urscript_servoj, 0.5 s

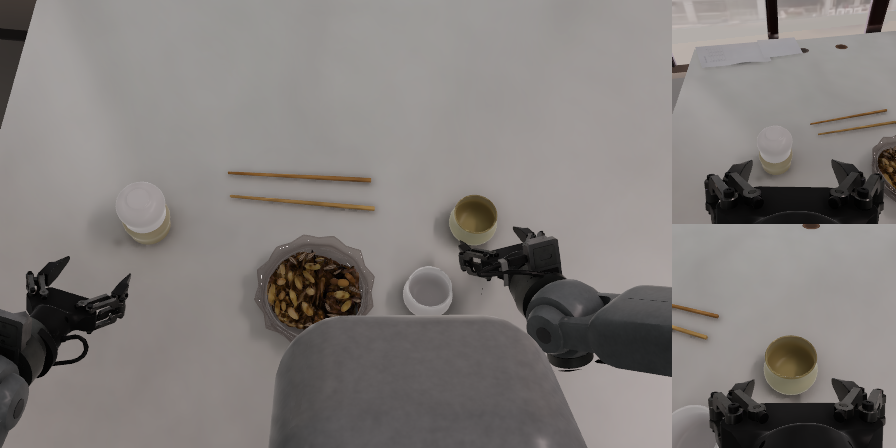R joints 23 32 -105 105 99 10 29, 528 -234 73, 68 18 -71, 26 -97 1, 89. L joints 104 -36 -56 -127 -51 34 2, 416 325 227, 78 -23 -58, -29 -96 -1, 89. Camera -45 6 1373, 42 0 -91, -1 -100 0
servoj([0.4033, 0.5628, -1.8394, 1.8330, 1.7235, 0.1672, 0.5148]) # right
rq_move(2) # right
servoj([1.8186, -0.6348, -0.9801, -2.2078, -0.8890, 0.5949, 0.0309]) # left
rq_move(0) # left

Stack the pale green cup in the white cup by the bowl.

servoj([0.2877, 0.7251, -1.7866, 1.6016, 1.7942, 0.2037, 0.4371]) # right
rq_move(0) # right
servoj([1.8720, -0.5734, -0.9918, -2.2064, -0.9497, 0.5420, -0.0155]) # left
